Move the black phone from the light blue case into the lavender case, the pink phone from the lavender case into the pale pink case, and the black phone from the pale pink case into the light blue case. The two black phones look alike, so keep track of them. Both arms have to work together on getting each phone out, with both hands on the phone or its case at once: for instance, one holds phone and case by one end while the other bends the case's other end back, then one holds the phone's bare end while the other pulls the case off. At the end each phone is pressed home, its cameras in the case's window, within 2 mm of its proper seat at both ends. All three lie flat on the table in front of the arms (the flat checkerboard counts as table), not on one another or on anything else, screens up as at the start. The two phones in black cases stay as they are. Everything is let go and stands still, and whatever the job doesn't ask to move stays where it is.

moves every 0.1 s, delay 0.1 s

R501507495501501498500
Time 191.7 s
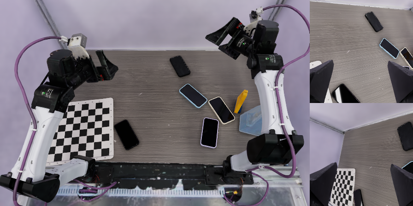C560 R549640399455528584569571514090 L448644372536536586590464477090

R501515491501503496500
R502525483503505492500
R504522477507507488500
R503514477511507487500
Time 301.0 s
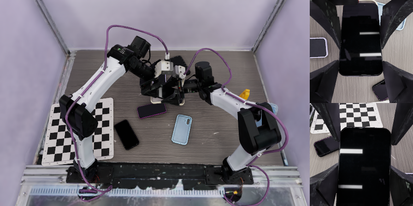C560 R501692370402519502502500600075 L493679371566575497498497400072

R532521499497501497490 L466472496
R526524508497499495490 L479478491501499498490
R523529519496499492490 L489487488500496497490
R519530526495499490490 L495495486499494496490
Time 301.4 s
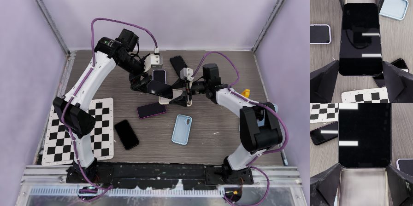C560 R508696373402521503503499600075 L486674372565576498501497400072

R518528530496499489490 L503497486501490494490
R519526529497500489490 L511498490504487491490
R521528532497500487490 L517501492506484491490
R519524522497501489490 L516497499507487492490
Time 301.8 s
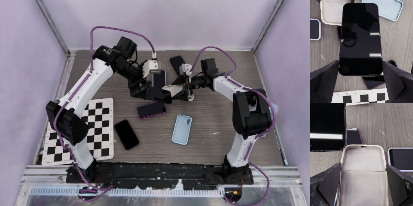C560 R511705385404529501501499600075 L486679365567575501510492401072

R520525522496501488490 L516497504509485492490
R521525522496501488490 L516499507509483492490
R522526532497502487490 L515505504509480492490
R521523524496502488490 L513498506509484493490
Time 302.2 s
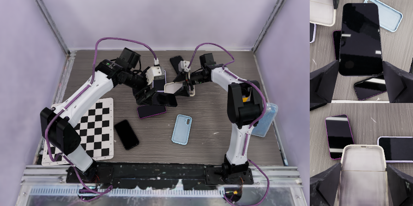C560 R514711395407537501500497600075 L490684362568572509522492403072

R521528519495502488490 L516496507510482492490
R521529518495501488490 L517496510511480491490
R520530522495501489490 L517501507511479491490
R519538514495502491490 L521504504511476490490
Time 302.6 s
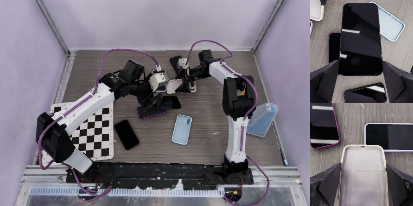C560 R516718404410545501500497600075 L495690358568570520534493406072

R518544503494502492490 L525504505513472489490
R515538496495502494490 L527505506515468487490
R512534496496501496490 L528505508516466486490
R512525496497501497490 L528502511517464485490
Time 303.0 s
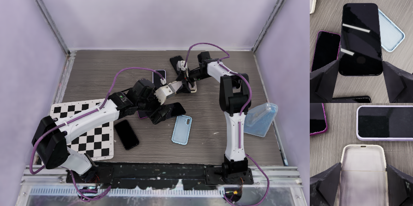C560 R518727405412547501501499600075 L502701351564568535550497413072

R511523496497501496490 L527498514518463484490
R511522496497501496490 L528499515518462484490
R511521496497501496490 L526505515517461485490
R511520496497501496490 L523510513517461487490
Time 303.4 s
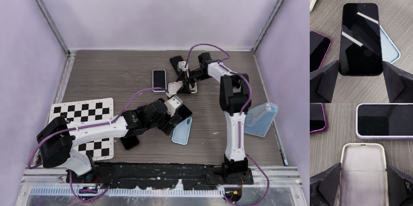C560 R519728405412547501501499600075 L512707346558559556569501427072

R510519496497501496490 L520510512517460487490
R509518495496501496490 L518508511518461487490
R508516495496501496490 L516503512518462487490
R506512495496501496490 L514489516516467487490
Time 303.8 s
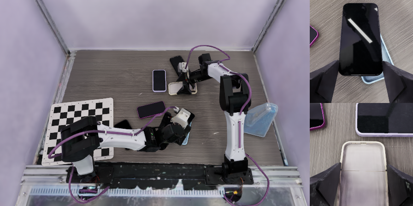C560 R519730406412547501500499600075 L518719342544555571582507444072

R505509494496501496490 L511481516515472486490
R504504494496501497490 L505479514514477486490
R503502495496501498490 L499485512513480490490
R503500496497501498490 L497492510511483493490
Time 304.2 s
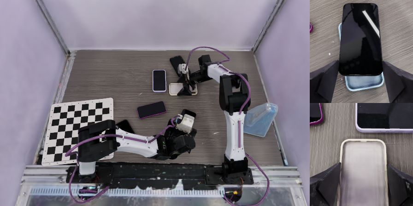C560 R520732405413549501501499600075 L522722341533546582592504460072

R502499496497501499490 L499489510510485494490
R502499497 L499486509510488494490
R501499496 L497484510510489494490
R501499497 L495487509509490496490
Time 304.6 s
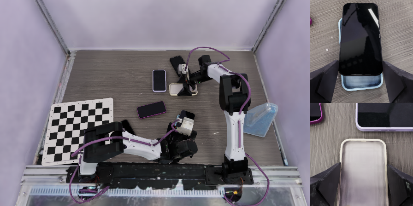C560 R520732405413549501501499600075 L523724339531545584593503464072

R501499497 L494490508509490496490
R501499497 L493492507508491497490
R501499497 L493491508508491497490
R501499497 L493489510509491497490
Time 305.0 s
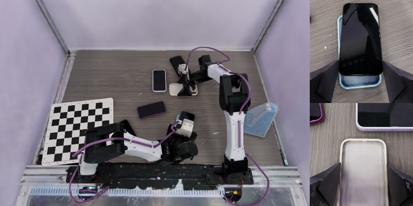C560 R520733405413549501501500600075 L523725338531544584594502465072

R501498497 L492488512509491497490
R501498497 L492488512509491498490
R501498497 L492488512508491498490
R501499497 L491489512508491498490
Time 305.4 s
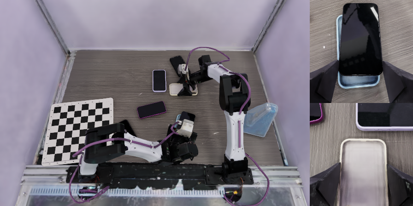C560 R521733405413549501501500600075 L523725338530543585594501466072

R500498498 L492489511508492498490
R500498498 L493490510507493499490
R499498499 L493493508506494500490
L494496505504496501490
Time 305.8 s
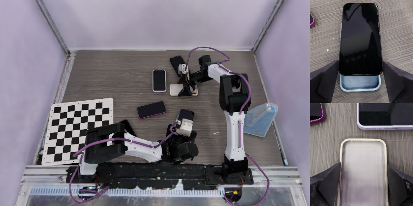C560 R521733405413550500501501600075 L523723340528539588595500470072

L495498503502498501490
L497499501
hold
hold
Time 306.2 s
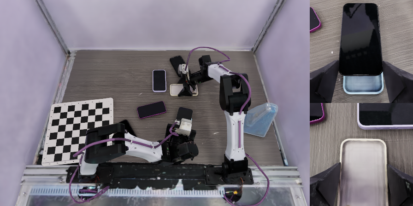C560 R521733404413550500501502600075 L522722341525536590596501473072

hold
R499499500501500500515 L499503493
R499499501501500500515 L499505488501500500490
R499493502501500500514 L498508482
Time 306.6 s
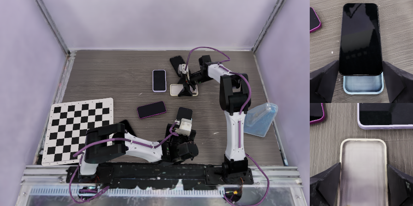C560 R521733403414550499502505600087 L522722340525536590596501473072

R498486508504499501500 L497510479
R497480510504499501500 L495513483
R497474511505499501500 L493516489501498502490
R496465514507499502500 L491518495501498503490
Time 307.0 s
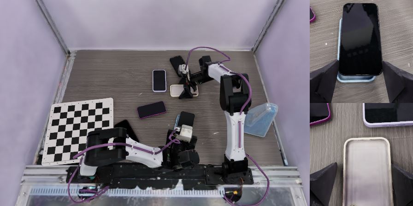C560 R522732401415552497503510599089 L523723334528534590596498471072

R494456518510499503500 L492518498501498503490
R489444516512497505500 L493513500
R484432514514495508500 L497507500
R483435514516495509500 L498503501
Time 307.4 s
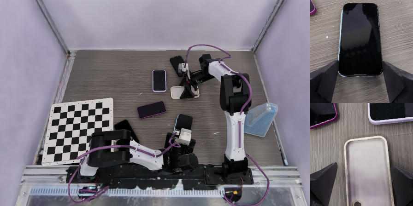C560 R523728399417555494504517599089 L522727333526535590596501472072

R475446504517492511500 L498502501
R466459493517490513500 L498503501
R458470483516487515500 L498503500
R462474489515488515500 L498503500
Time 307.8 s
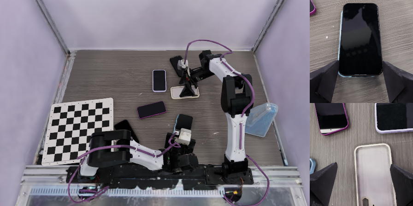C560 R520722392417555490500519598089 L522727333526534590596501472072

R461473494517488518500 L498503500
R460472496519488520500 L498502501
R456474488518487521500
R459471496519489520500
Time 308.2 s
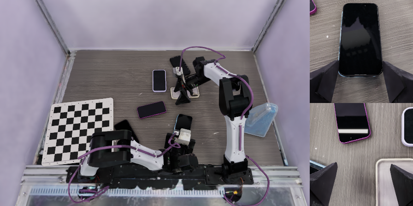C560 R514724383416551482493523597089 L521727333525534591596501473072

R460470499520489521500
R463470504520490521500
R465471502519491521500
R465472502518491520500
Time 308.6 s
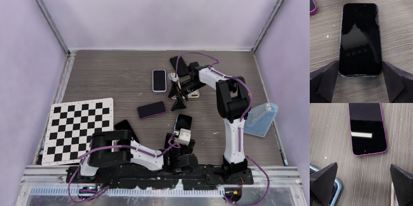C560 R508725377415547477486521597089 L521727333525534591596501473072

R467471504518491520500
R470469509518493519500
R474472513517494519500
R477475514517495518500
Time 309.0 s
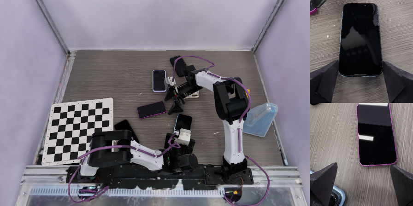C560 R504726373415545474481520596089 L521727333525534591596501473072

R478477516517495518500
R478479515516495517500
R478480515516495517500
R478480515515495517500
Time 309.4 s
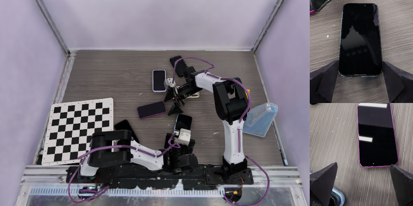C560 R504727373414544475481518596089 L521727333525534591596501473072

R479479515515495516500
R479478516515495516500
R479477516514495516500
R479477515514495516500
